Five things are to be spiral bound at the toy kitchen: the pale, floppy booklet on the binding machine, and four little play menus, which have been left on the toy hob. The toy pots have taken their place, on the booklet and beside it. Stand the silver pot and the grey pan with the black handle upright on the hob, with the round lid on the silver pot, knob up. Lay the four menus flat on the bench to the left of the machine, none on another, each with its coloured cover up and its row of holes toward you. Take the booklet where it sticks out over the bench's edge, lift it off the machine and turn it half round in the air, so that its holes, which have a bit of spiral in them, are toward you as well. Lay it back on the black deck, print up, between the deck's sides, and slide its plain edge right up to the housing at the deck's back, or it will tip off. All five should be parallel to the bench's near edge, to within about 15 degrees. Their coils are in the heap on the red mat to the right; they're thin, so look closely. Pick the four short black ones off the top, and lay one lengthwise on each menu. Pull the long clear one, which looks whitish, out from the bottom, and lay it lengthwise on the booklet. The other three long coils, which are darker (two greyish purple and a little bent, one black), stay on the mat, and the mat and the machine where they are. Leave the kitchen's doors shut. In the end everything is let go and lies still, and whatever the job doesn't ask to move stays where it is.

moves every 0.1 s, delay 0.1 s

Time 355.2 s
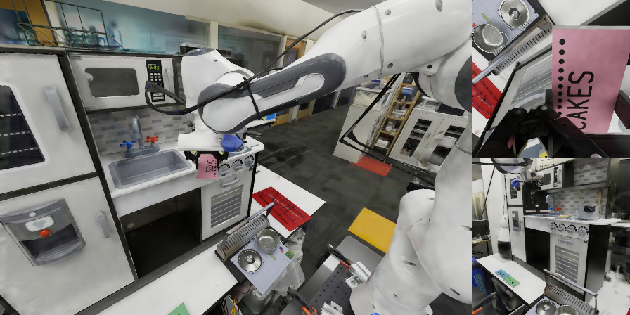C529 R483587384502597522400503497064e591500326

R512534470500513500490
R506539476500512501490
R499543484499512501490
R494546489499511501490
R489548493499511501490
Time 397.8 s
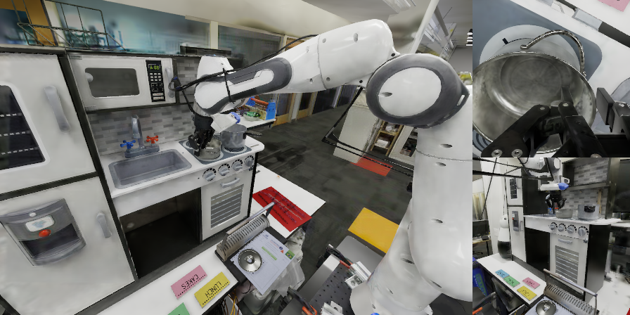C529 R470589418482598510453500412036e579508342

R517453485500499500519
R529457476500498500510
R539473468
R546487462500497498500
R551502459500496498500
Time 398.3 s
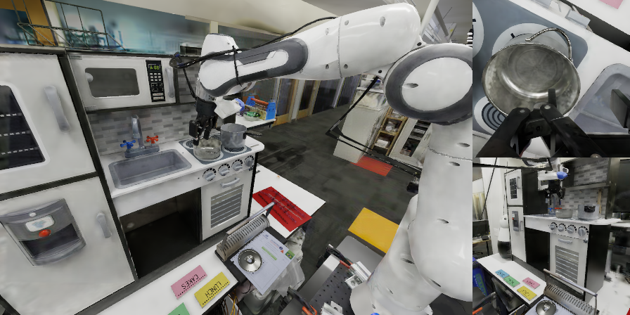C529 R473575414480597511454500411059e585505338

R552510459501496498500
R550518462501495499500
R548523465501495500500
R544530470501494500500
R540535474501494500500
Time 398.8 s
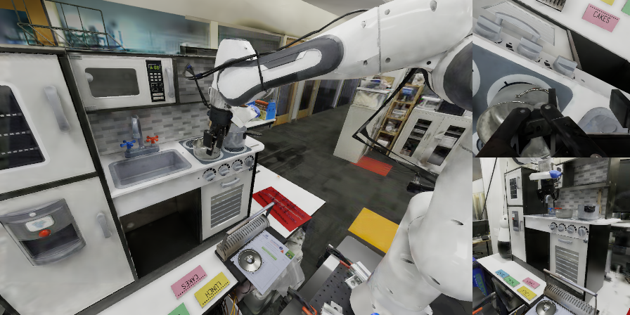C529 R486579404483598510455501411059e595499330

R536539478501494500500
R533541482502494501500
R530542485502493501500
R529542487501493501500
R529542489501494501500
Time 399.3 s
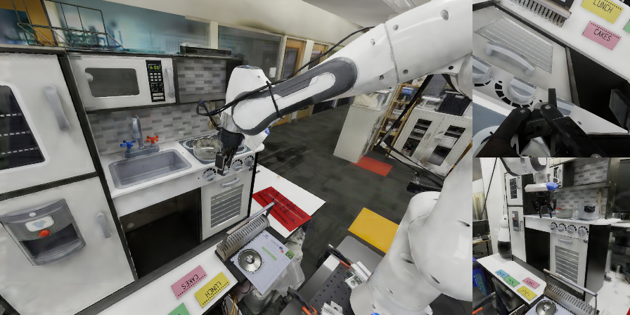C529 R496596397484598510460503408059e601497326

R528541491501494501500
R527541492501495501500
R526542493501495501500
R525542494501495501500
R524544495501495501500
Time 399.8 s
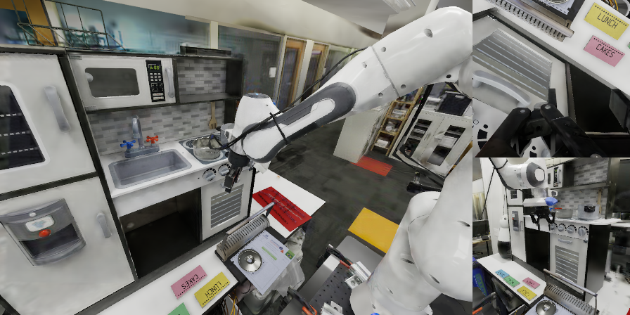C529 R503611394484598510464504407059e601497326

R523545496501495501500
R523545497501495501500
R523545497501495501500
R523545497500495501500
R523545496500495501500
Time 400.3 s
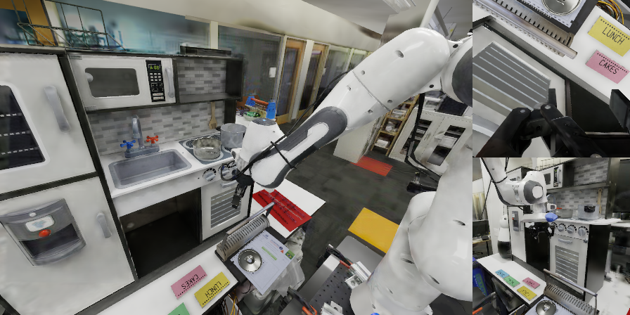C529 R510630392484598511469505405059e597499329

R524544496500496501500
R524544496500496501500
R525544497500496501500
R525544497501496501500
R525544497501496502500
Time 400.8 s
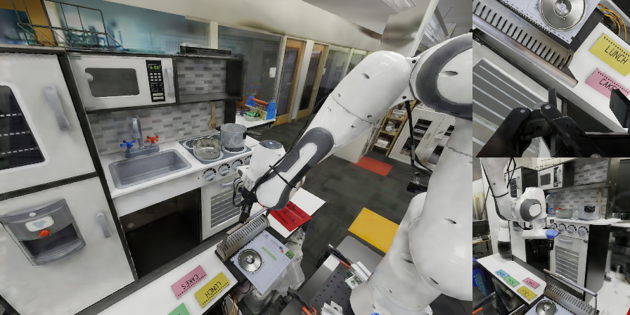C529 R516645390484598510473506404059e591501334

R525545496500496502500
R525544497500496501500
R526544499500496501500
R525544500500496502500
R525545501500496502500
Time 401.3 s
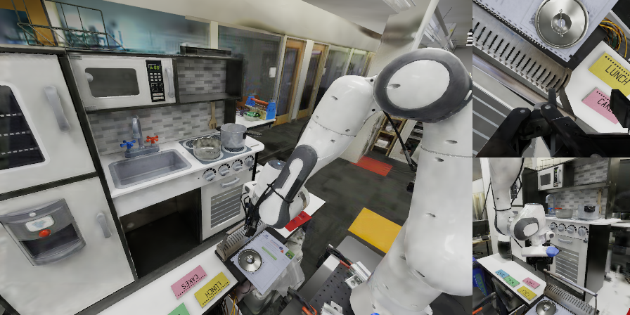C529 R524663388481598509479505402059e583508346

R524547502500496503500
R521548505500496503500
R518549506500495503500
R513550511499495503500
R507550515499495504500
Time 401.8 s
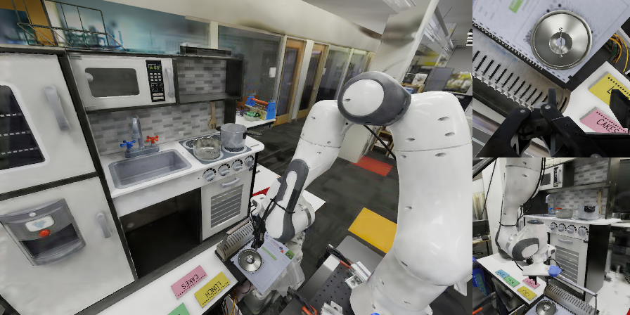C529 R531680387478597506482502402059e581520364

R503536514500496503500
R500534515500496502500
R499530514501496502500
R498528514501495502500
R501521512501496501500
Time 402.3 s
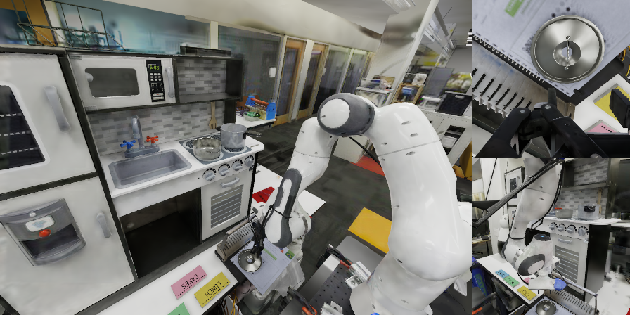C529 R531693391474597503485499401059e581533377

R504520509501497500500
R506518507502497500500
R507516505502497500500
R508515505502497500500
R509514506502497499500
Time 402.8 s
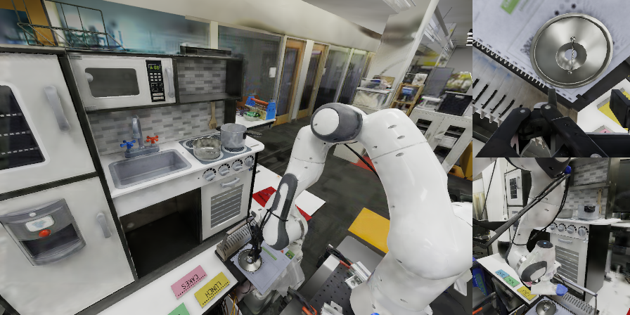C529 R530700392472596501486498401059e580540381

R510513507503497499500
R510512507503497499500
R510512506503497499500
R509509506502497499500
R509506506502498499500
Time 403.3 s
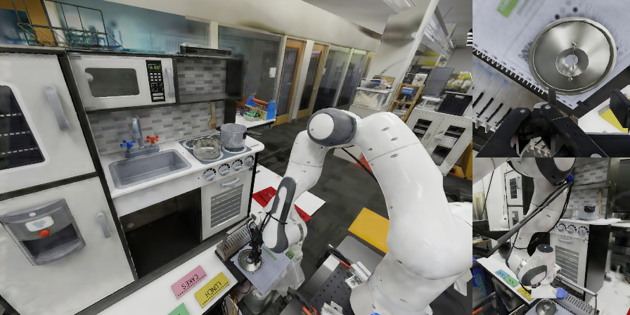C529 R530704391472596501487497401059e580544383

R509503506503498499500
R509502506503498499500
R510501506503498499500
R510501506502498499500
R509501504502498499500
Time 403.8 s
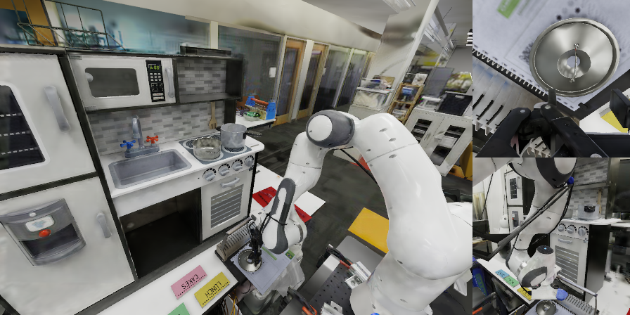C529 R530705392472596502487498401059e580546384

R506500502e497498498
R504500500
R502499498
R500499497
R498498496
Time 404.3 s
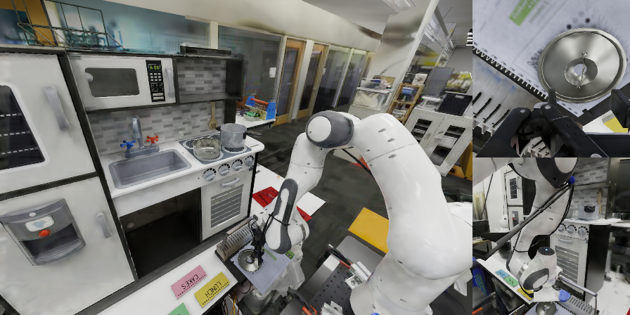C529 R533705394472596503490500400059e580546384

R498498497
R500498499
R501498501
R502498502
R501498502
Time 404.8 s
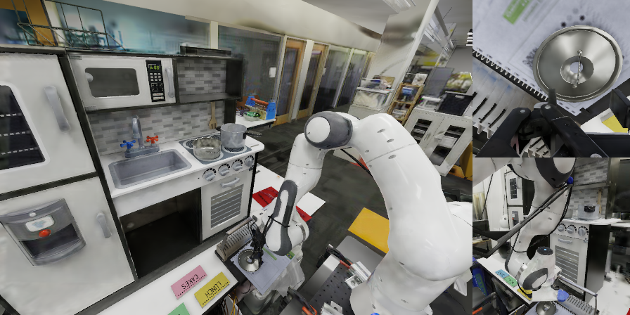C529 R532705393472596503489500401059e579546383

R501498501
R500498501
R500498500
hold
hold
hold
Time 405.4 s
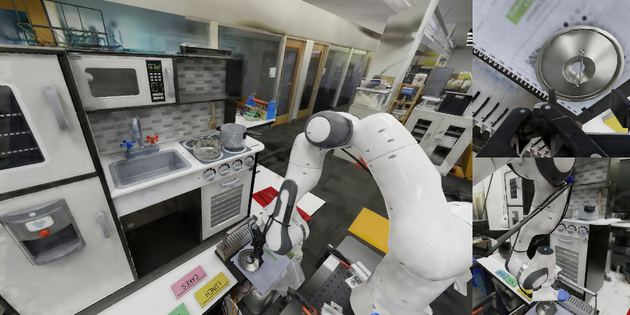C529 R532705393472596503489500401059e579545383

hold
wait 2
R500503499500500499476
R500506499500501499476
R500509498500501499479
R500512498500502499488
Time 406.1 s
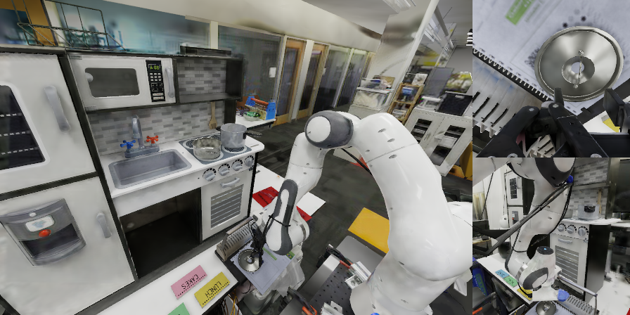C529 R532705393472596503489500401047e579545383

R499515498
R499516498
R498517500500502500500
R497518502
R496519504
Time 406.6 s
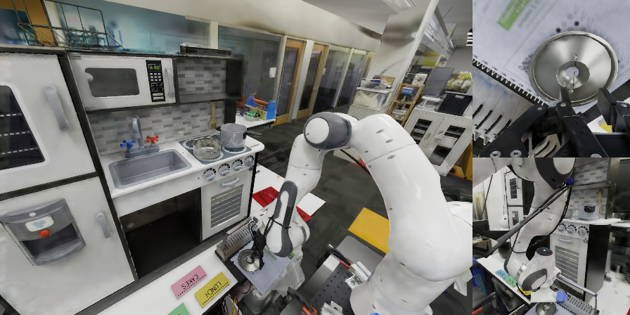C529 R533707391473596502488499401035e578547383

R495520505
R495521505
R495520505
R495520505
R494520505
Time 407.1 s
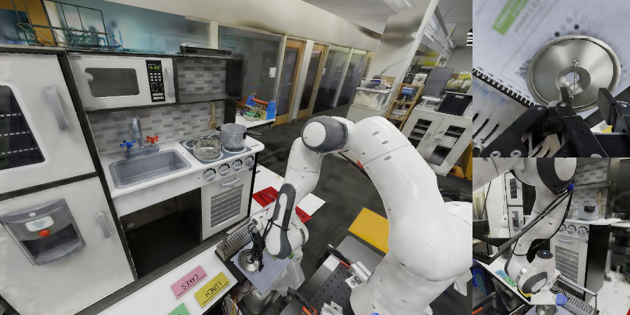C529 R533710391473596501487498401035e578550385

R494520505
R494520505
R494521505
R495520505
R496517505
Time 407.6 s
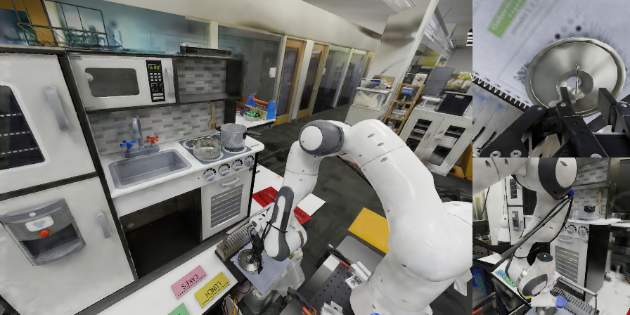C529 R532713391473596501487498401035e577553385

R496514504
R496512504
R496511504
R497510503
R499507502
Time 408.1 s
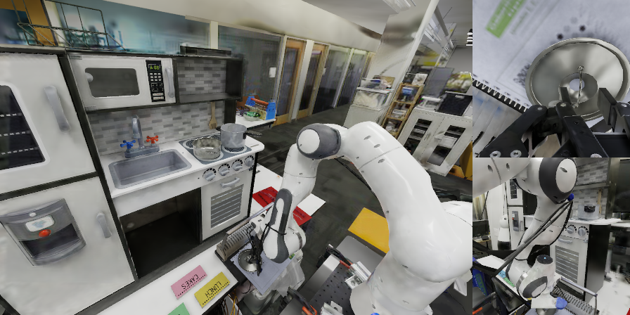C529 R531716392473596502487498401035e576556386

R500504502
R501501502
R501499502
R501498501
R501498500
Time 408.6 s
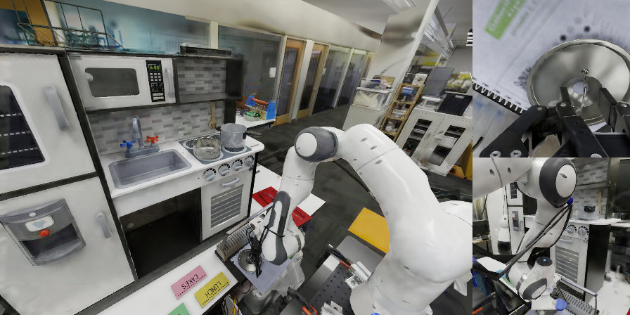C529 R531718392473596503486499401035e575558386

R501498499
R500498499
R500498499
R500498499
R500498499
R500498499
R500498499
R500498499
R500498499
R500498499
R501498499
R501499499
R502499499
R502499499
hold
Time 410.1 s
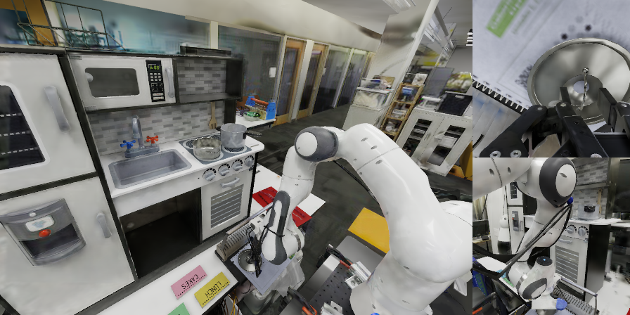C529 R531717392473596504486500401035e575558386

hold
hold
hold
hold
R500501500500501500464
R500501500500501500464
